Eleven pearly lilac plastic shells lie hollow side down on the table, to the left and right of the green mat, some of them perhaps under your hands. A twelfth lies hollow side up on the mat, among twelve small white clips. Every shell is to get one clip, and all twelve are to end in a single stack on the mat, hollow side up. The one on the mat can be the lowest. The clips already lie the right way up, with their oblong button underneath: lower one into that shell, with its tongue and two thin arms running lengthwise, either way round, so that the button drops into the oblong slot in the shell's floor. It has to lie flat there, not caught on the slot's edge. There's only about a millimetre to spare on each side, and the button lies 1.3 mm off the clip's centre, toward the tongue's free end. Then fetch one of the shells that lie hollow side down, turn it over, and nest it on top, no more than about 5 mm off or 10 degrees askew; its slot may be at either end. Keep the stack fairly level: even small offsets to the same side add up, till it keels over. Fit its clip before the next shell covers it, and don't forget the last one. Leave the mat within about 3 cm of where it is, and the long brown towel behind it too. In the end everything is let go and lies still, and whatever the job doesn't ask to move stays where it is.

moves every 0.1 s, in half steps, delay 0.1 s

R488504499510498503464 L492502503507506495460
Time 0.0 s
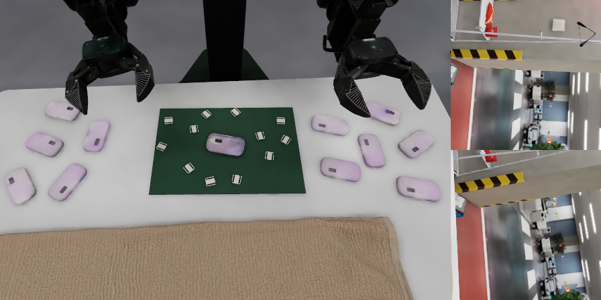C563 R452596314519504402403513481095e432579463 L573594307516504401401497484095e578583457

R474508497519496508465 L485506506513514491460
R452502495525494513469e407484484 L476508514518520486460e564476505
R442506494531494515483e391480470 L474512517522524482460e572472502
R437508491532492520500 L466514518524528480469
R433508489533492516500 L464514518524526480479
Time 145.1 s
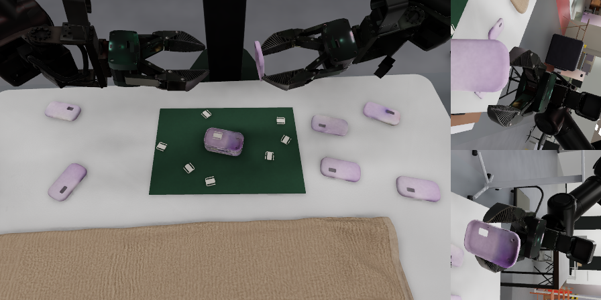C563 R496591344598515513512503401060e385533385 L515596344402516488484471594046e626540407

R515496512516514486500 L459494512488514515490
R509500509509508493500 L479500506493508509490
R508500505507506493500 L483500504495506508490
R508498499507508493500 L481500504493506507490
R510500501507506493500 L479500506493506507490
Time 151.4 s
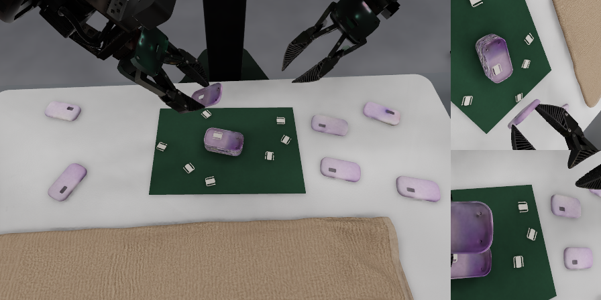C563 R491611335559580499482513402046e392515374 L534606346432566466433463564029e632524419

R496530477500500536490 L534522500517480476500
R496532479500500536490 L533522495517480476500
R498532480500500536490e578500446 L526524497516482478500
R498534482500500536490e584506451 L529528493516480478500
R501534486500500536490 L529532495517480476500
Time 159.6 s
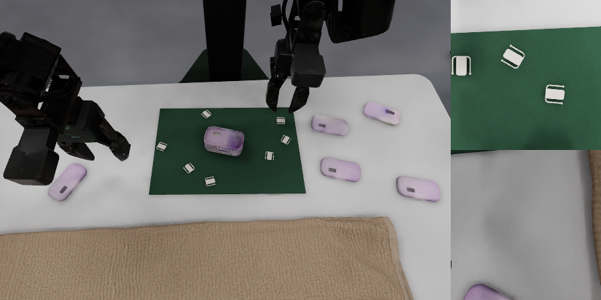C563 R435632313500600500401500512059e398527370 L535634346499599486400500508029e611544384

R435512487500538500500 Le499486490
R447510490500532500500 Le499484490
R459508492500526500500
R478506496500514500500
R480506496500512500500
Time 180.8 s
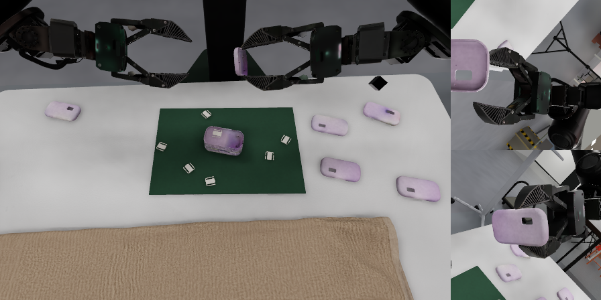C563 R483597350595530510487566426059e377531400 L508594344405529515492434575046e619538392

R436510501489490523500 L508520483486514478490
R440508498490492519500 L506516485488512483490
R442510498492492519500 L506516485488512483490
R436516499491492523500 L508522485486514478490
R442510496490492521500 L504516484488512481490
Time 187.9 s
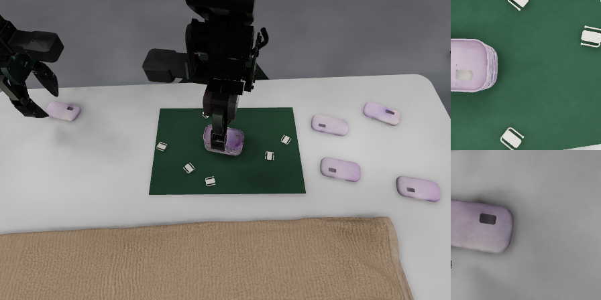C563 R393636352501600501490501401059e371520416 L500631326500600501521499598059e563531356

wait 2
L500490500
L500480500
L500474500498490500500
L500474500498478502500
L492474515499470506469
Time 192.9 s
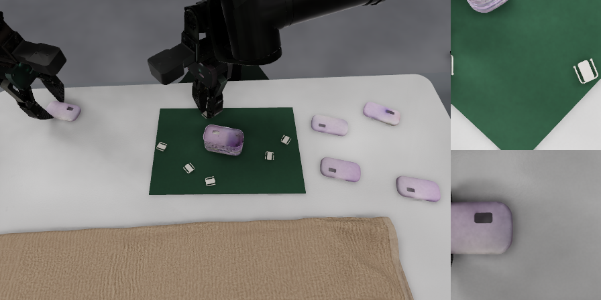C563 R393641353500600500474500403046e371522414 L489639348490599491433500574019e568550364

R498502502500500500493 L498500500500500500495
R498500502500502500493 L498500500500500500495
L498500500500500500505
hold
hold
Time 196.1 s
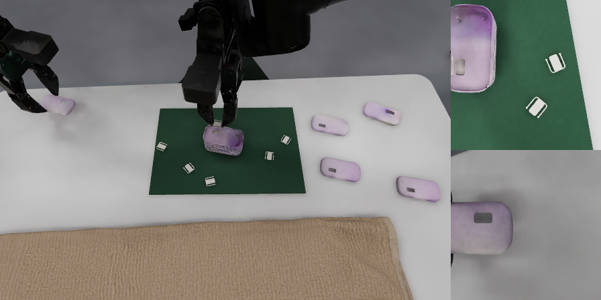C563 R392635354500600500473500404046e371519416 L496627332497599487402499521019e577540361

L500506484
L500506484
L499502490e493484493
L500506496e493486493
L500510496
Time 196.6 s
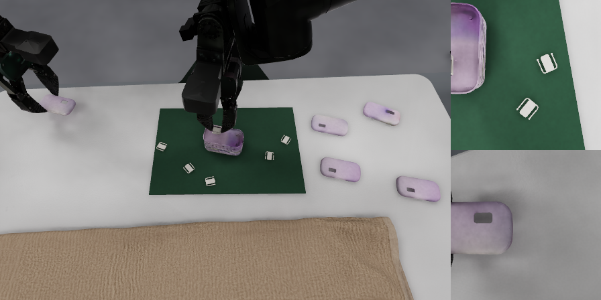C563 R392635354500600500473500404046e371519416 L496628329497599487402499521019e575539360

L500512500
L498506500
hold
hold
hold
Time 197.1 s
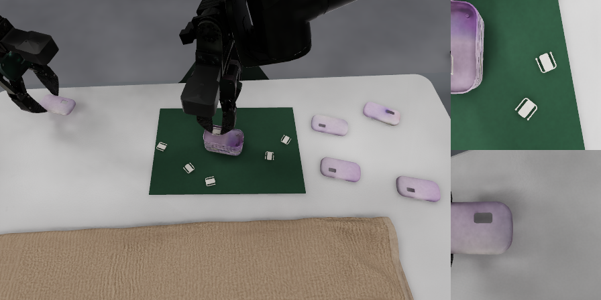C563 R392635354500600500473500404046e371519416 L496630329497599487402500521019e574538360

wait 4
L500500500500500500514
hold
hold
L500500500500500500494
L500500500500500500491
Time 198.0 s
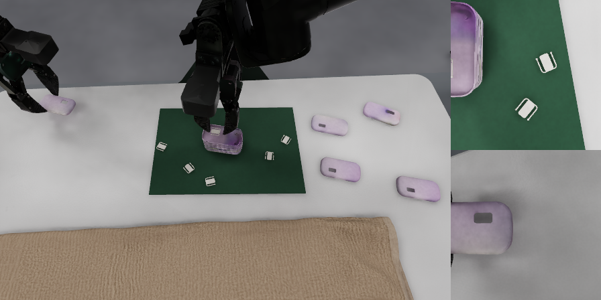C563 R392635354500600500473500404046e371519416 L496630329497599487402500521028e574538360

L500500500500500500492
hold
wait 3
L502492500
L502484500
L502472498506500499500
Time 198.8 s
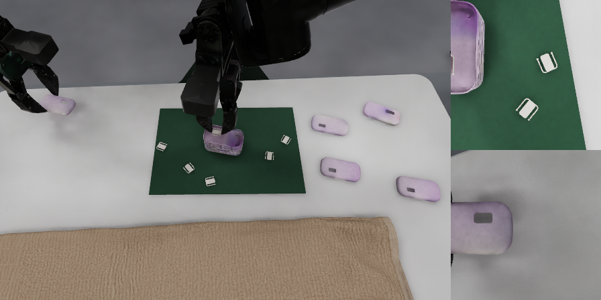C563 R392635354500600500473500404046e371519416 L496629330497599487402500521022e574537359

L503464494510500497500
L509462489510500497540
L515464492510500497540
L511476491504500498531
L503488490500500500514e500482496
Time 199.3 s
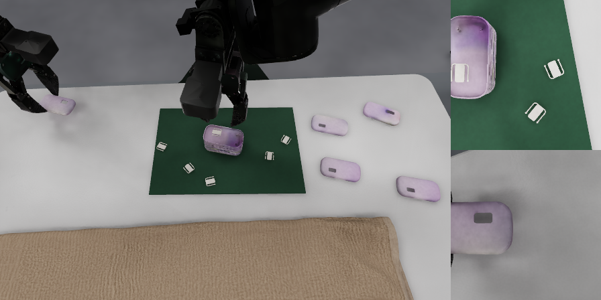C563 R392635354500600500473500404046e371519416 L498622330499600496402500521058e573534358

L500496496e500486496
L500496496
hold
hold
hold
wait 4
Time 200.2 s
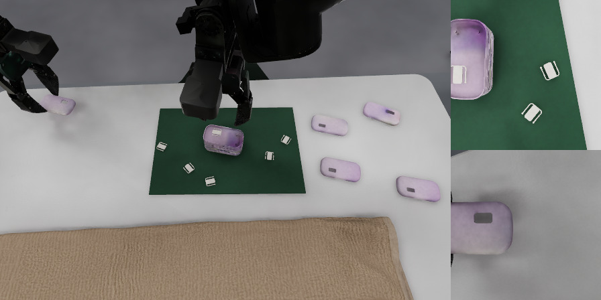C563 R392635354500600500473500404046e371519417 L498621329499600496402500521062e575532358

R506484501503502490490 L500494500497502510500
R514466499504504482490 L500488500494506517500
R525454493505506476490 L506478501491508525500
R545452493505508472490 L503474506491512529500
R537462492502506478490 L505480507494508521500
R539466492502506480490 L505482509494508519500
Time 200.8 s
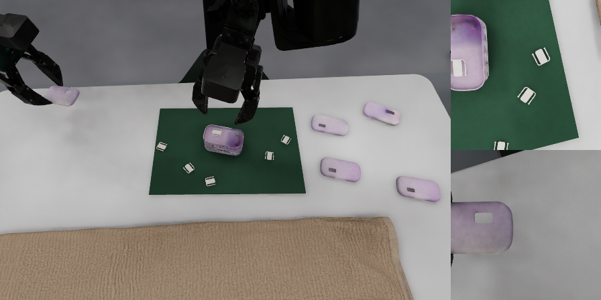C563 R402625354521598504471510405046e370516419 L499617329479597490406483528062e587531362

R553468496505506476490 L505478509493510523500
R555466494505506476490 L511478509493508523500
R557470494505506476490 L511478509493508523500
R563470493505506476490 L511478513493510523500
R561474494505506476490 L513480511494508521500
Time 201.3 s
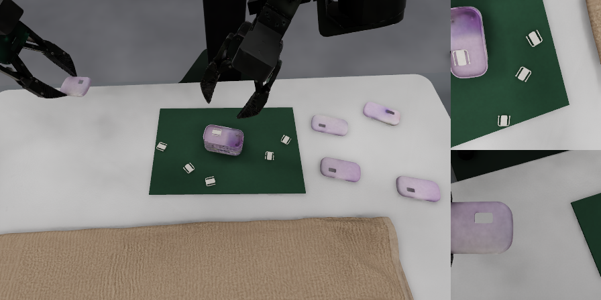C563 R417618353542591508469522407046e370516419 L500611330458590486414466537062e600531369

R561474492505506476490 L515480512493508523500
R563476495505506476490 L515482514493510523500
R561476492503504476490 L517484512494508521500
R563478495505506476490 L515482514493508523500e543512547
R565480495505506474490 L516482516491508523500
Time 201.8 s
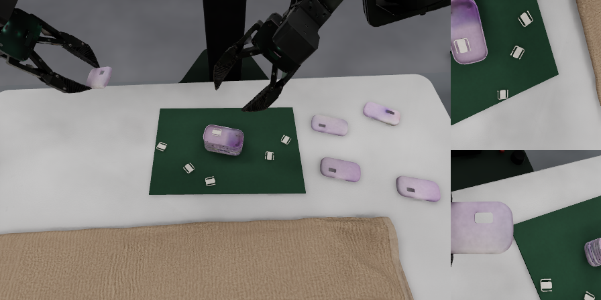C563 R434611352561579509471532410046e371517416 L502606332439578485426451547062e611532379

R563482497505506476490 L516486516494508521500
R561484498507506477490 L516486516493508523500
R566482499507506475490 L519484512493508523500
R562486499507506477490 L519486514494506521500
R562486501507506477490 L517486514494506521500
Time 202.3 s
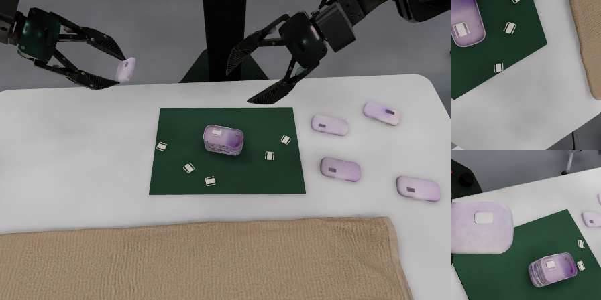C563 R452605351577563509475542413046e371520412 L506601335423562485442441556062e620533390

R566486499507506477490 L516488518493508523500
R562488499507506477490 L516488516494508521500
R564488499507506477490 L518490516494508521500
R566488499507506477490 L518488518493508523500
R564488501507504477490 L518494516494506521500
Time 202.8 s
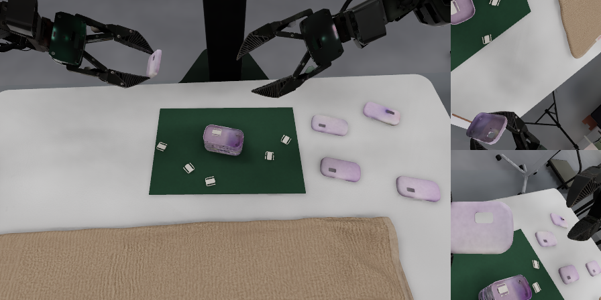C563 R469600351589544507481551416046e373525408 L509595339410543489461435565062e624533398

R562490501507506477490e511540487 L516494518494506521500
R566490499507506475490e513544487 L516492520493508523500
R566486499507506475490 L516496520496508522500
R565490497507506477490 L510496519496508520500
R565490497507506477490 L504494521494508521500
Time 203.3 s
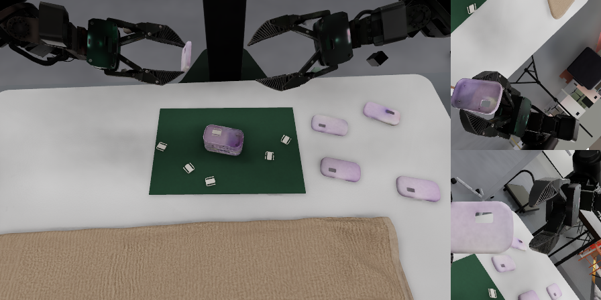C563 R486596350597523504490558419046e376533403 L511591343403522494480433571062e626535403

R560494500507506477490 L500494518494506519500
R536500502505504487490 L499502514499504512500
R528504501505504490490 L493504509499504510500
R531500495503504488490 L489504507497504510500
R532500499503502488490 L489506507499504510500
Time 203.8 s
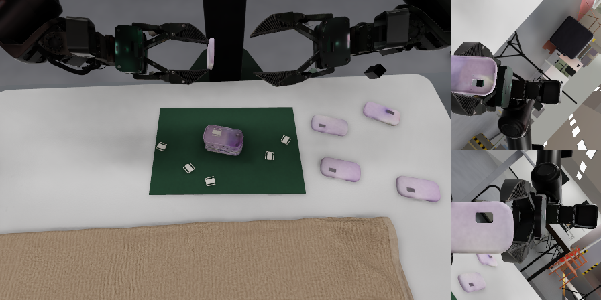C563 R498594350600509502496562421046e380541400 L510589345400509497492434575062e624539403

R524502501505502490490 L491504505499504508500
R518502498503504492490 L493504505499502506500
R514502499503502494490 L495504506499502506500e494518503
R512502499502502496490 L495506506500502504500
R512502499502502496490 L494504501500502504500
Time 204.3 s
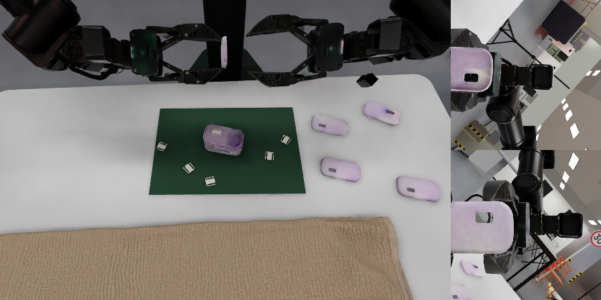C563 R503593350600502501499563423046e383545398 L508590346400503499497435576062e623542402

R512502499503502494490 L496500504497502506500
R510504497 L496502502
R504504498 L498504502
Re501508508
R498504498e499508508
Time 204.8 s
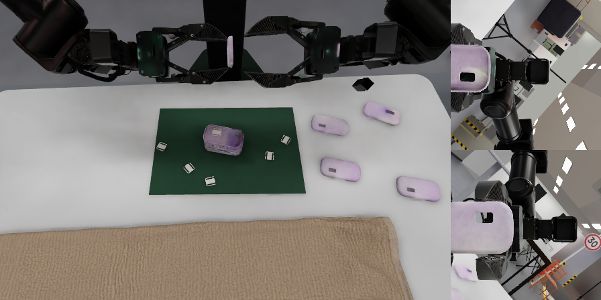C563 R505593350600500500500564423046e384547397 L507589346400500500500436576062e622544401

hold
hold
hold
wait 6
L492500501
L486500502
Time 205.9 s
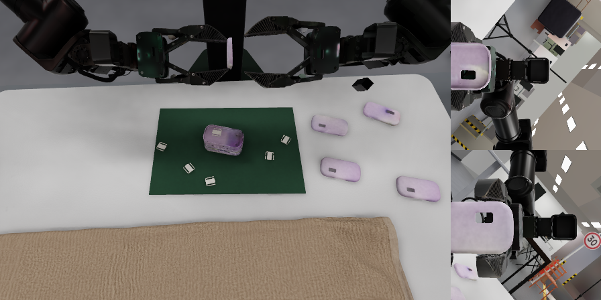C563 R505593350600500500500564423046e384548398 L507590346400501500499436576062e622544401

L481500506502500502500
L483500506
L485500504
L484500502
L484500502
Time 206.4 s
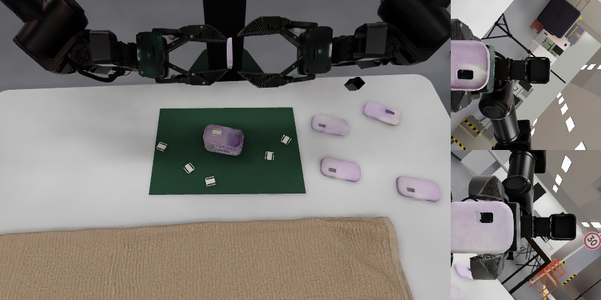C563 R505593350600500500500564423046e384548398 L503590347400500500500435576062e621545400

L490500503
L496500504
L498500504502500500477
L498500504502500500477
L498502502502500500482
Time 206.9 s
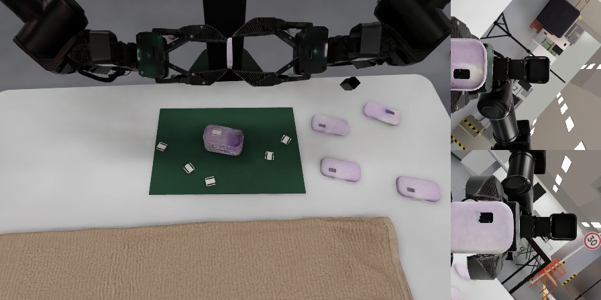C563 R505593350600500500500564423046e384548398 L502590347400500499500435576047e620546400

L498502504502502500492
L498500504502502500493
L500500504500500500493
hold
hold
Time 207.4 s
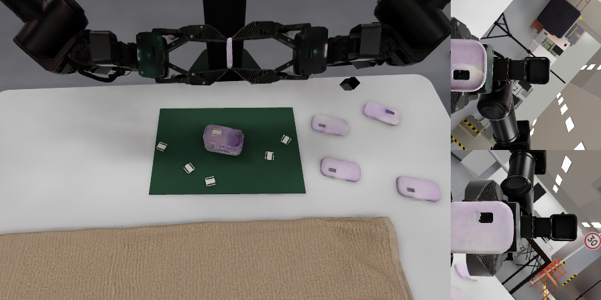C563 R505594350600500500500564423046e384548398 L502590347400500499500435576046e620546400

hold
hold
R500498500500502500514
R500498500500502500514
R500500500500500500511
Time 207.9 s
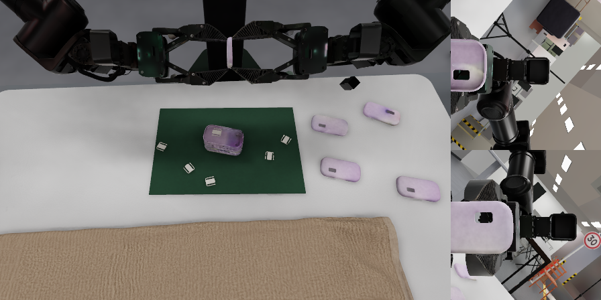C563 R505593349600500499499564423054e384548398 L502590348400500500500435576046e620546400

R500500502500500500505 L500502496
L501500494
L501500494
L502500496
hold
R490502501497498506500 L506500497497504492490
R478502500495496512500 L515502496492508483490
R462502496492494521500 L523500488486512476490
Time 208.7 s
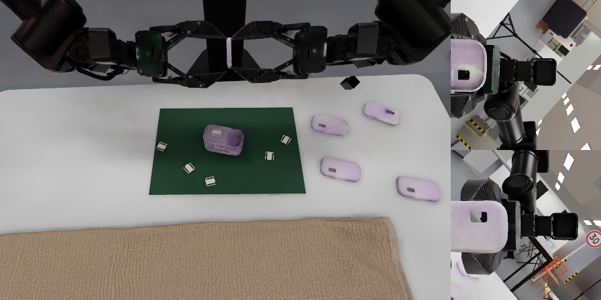C563 R503594350600504501498563422059e383545399 L503591348400506503499436577046e620544399

R454500493489494525500 L526504487483514470490
R447500486487494527500 L524508478481516470490
R443504486487494527500 L521510474483516470490
R442504480487494527469 L515516471483514470490
R444506480487494527469 L511516471481516470490
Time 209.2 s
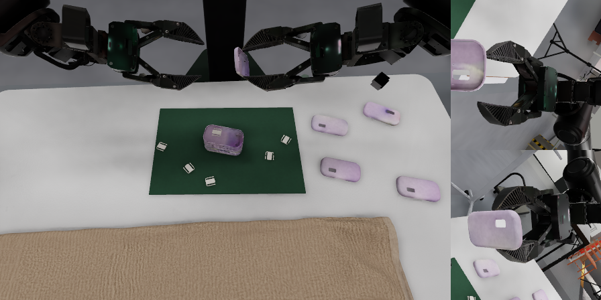C563 R489596348596528505489554417054e378536401 L509596344407534514494449586046e620538393

R446506476487494527476 L507520471483516468490
R446508474489494527491 L503520470483516468490
R449510470487494527500 L503522472483516470490
R451512469487492527500 L501522472483516470490
R451514469489492527500 L501524476485516468490
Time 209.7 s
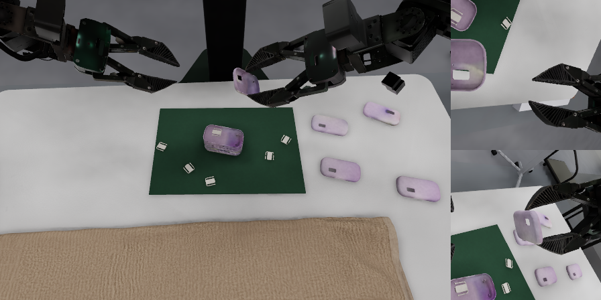C563 R476600342586551507483542411030e376529401 L511603337423561519494464593046e614533383

R451514465487494527500 L499524476483516468490
R453516465487494525500 L499526476483516468490e460492458
R455518465489494525500 L498526478485516468490e456492457
R456520463489496527500 L494524479485516470490
R458520461487494527500 L496526477483518470490
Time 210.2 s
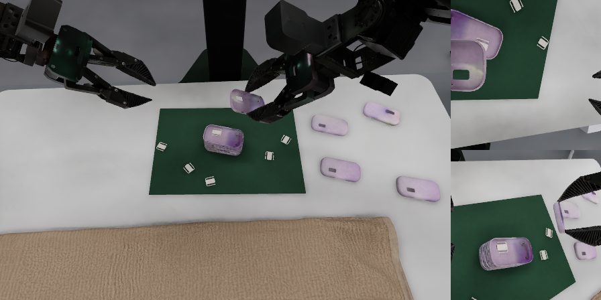C563 R463605334571571505479527406030e377528398 L511610331446583518499478598046e604530372

R460524464489494527500e510510483 L498530480485518468490
R459528465489494525500e512514481 L500530482485516468490
R466528464489494525500 L500530484485516468490
R463532466491494527500 L500532484483516468490
R482518480494496515500 L499518492490510481490
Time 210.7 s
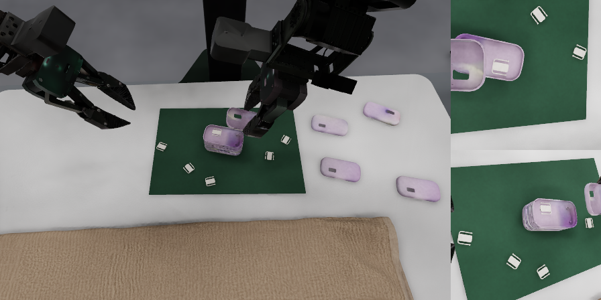C563 R453612325551586501480512403030e379529393 L511618326474596511509491599046e591526363

R486520484495498512500 L501516494492508483490
R480526480494496515500 L505520488490508479490
R482526482494496515500 L497522494492512479490
R491516489497498510500 L500514496495506487490
R493516493497498508500 L504510496495504489490
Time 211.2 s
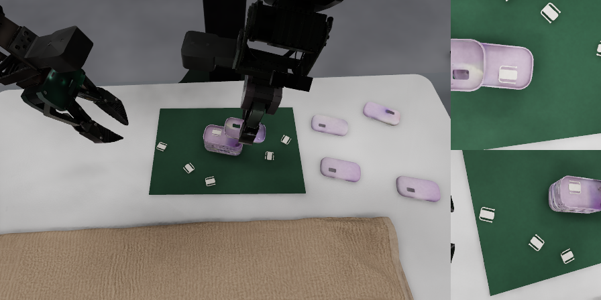C563 R449617321542591498482506402030e382530390 L510622325488599506516496599046e580525358

R495518493497498510500 L504510496495504489490
R492518495497500510500 L500512498495506489490
R496516496497498508500 L502510496495504491490
R496514498497498508500 L502510496495504491490
R498516498497498508500 L502510498495504491490
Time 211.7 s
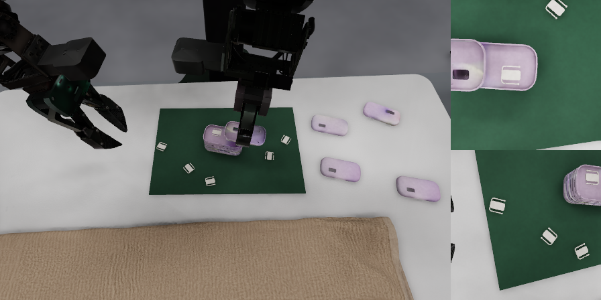C563 R447621319534594495483501402030e383531388 L511625324497600502519499598046e575524357

R498514498497498506500 L502510498495504491490
R500510500 L502506498499504494490
R500504500
Le504508502
Le506508503
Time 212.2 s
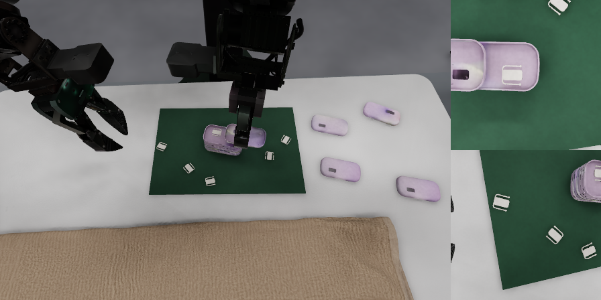C563 R447622319533594495484500401030e383532387 L511626323501600500522500598046e572524356

L499502506
hold
hold
hold
hold
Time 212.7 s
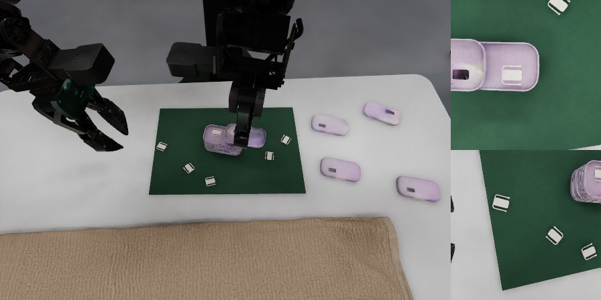C563 R447623319533594495484500401030e384532387 L511626324501600501522499598046e573525356

hold
hold
hold
L479502504
L463504508
L455506511
